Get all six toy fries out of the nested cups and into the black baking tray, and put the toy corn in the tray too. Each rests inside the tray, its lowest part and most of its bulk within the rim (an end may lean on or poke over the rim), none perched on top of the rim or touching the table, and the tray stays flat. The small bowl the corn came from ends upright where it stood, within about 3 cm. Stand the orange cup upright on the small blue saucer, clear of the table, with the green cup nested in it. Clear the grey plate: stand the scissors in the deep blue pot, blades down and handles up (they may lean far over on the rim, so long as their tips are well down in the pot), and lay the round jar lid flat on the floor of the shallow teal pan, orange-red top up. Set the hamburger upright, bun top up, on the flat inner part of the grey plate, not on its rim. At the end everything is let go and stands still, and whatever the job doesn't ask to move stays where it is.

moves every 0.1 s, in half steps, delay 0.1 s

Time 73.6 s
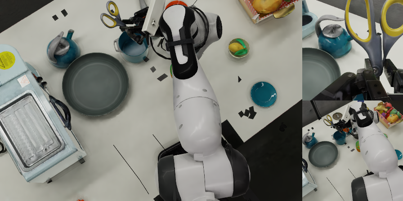C577 R478775382416548525530502595023e533704253

R519596493503530496490
R519592489502526495490
R517574485504518494490
R515560484504510494490
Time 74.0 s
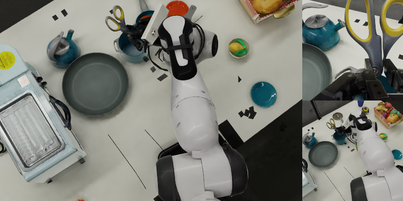C577 R480788383420547537543503590023e532705253

R514546487504506494490
R514538487504504494490
R511526490504502494490
R509518491504502494490
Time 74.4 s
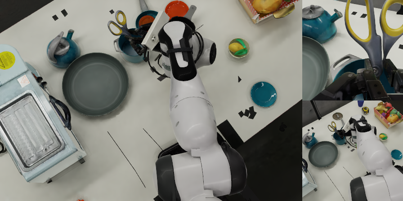C577 R481794382421547539546503589023e532706253

R507510492504502494490
R508508494506502493490
R508508494506500495490
R507506492505500496490
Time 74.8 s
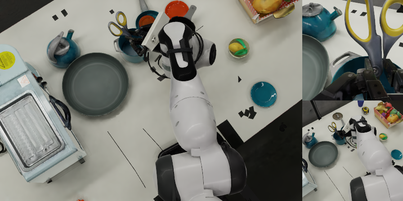C577 R481795382421548539546503589023e532706254

R506506490
R506502493
R504498494
R502494495
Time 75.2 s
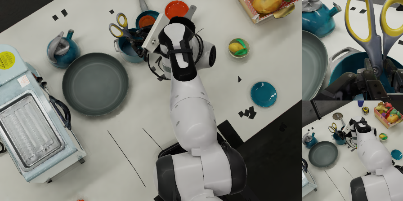C577 R482797382422548540546501589023e532706254

R500492496
R500494496
R499496498
hold
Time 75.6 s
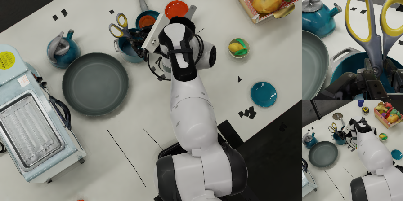C577 R482796381422548540546501589023e532705253

hold
hold
hold
R501500502500500500540
R501500502500500500540
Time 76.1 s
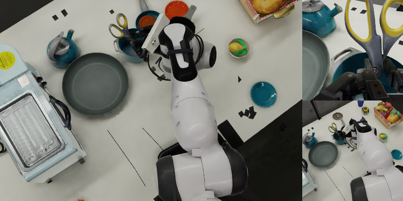C577 R482796381422548540546501589023e532705253

R501500502500500500540
R501500502500500500540
R501500502500500500540
R501500502500500500539
